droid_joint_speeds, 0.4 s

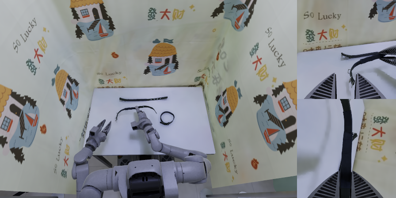R joints -58 -31 -64 -124 -82 -49 44, 542 38 78, 86 28 -43, 39 20 90, 20. L joints 117 9 -32 -158 -18 48 -32, 411 253 152, 85 -31 -43, -34 -94 1, 38. Camera -81 -15 1272, 51 -3 -86, -8 -100 -1

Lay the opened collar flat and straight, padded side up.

[0.38, 0.10, 0.21, -0.07, 0.25, 0.06, 0.99, 0.87, -0.01, 0.01, 0.00, 0.00, 0.00, 0.01, 0.00, 0.67]
